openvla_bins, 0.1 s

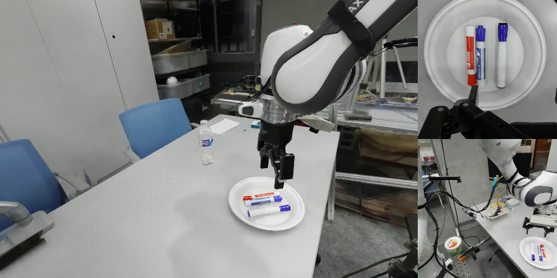R 166 104 508, 5 91 42, 13 41 -90, 89. Camera 469, -7 -89 -44

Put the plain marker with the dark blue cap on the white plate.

128 128 128 128 128 128 255
